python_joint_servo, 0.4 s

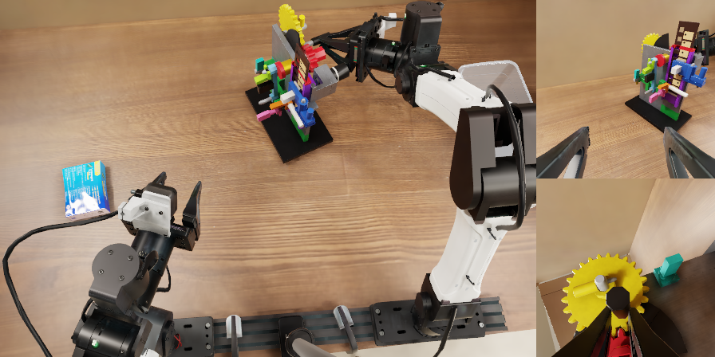R joints 0 116 76 15 -55 83, 514 -105 190, 51 83 -24, -34 -6 -94, 15. L joints -20 8 18 -17 0 0, 217 170 243, 93 -34 -14, -34 -94 0, 57. Camera -41 47 891, 37 -2 -93, -8 -100 -1
right.servo_j([0.004, 2.028, 1.325, 0.265, -0.968, 1.444])
right.gripper.move(0.015)
left.servo_j([-0.349, 0.144, 0.309, -0.299, -0.007, 0.003])
left.gripper.move(0.057)

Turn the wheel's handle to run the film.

right.servo_j([0.027, 2.047, 1.437, 0.245, -1.019, 1.470])
right.gripper.move(0.011)
